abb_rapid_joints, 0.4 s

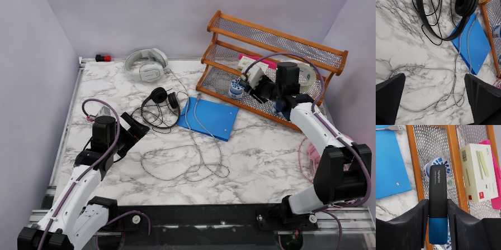R joints 7 87 64 -10 -22 -49, 435 -205 199, 71 48 -51, 70 -53 48, 26. L joints -11 51 30 -16 5 -52, 269 214 139, 77 -23 -60, 31 -69 66, 89. Camera -160 37 961, 50 0 -87, 0 -100 0
T_ROB_R: MoveAbsJ [7.2,86.9,63.8,-10.2,-22.1,-48.5], vmax, fine, tool0;
T_ROB_R: g_MoveTo 26.2;
T_ROB_L: MoveAbsJ [-10.5,50.5,29.6,-16.0,5.3,-51.7], vmax, fine, tool0;
T_ROB_L: g_MoveTo 89.4;

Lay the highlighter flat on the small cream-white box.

T_ROB_R: MoveAbsJ [9.8,95.1,75.1,-3.7,-11.6,-46.6], vmax, fine, tool0;
T_ROB_R: g_MoveTo 9.8;
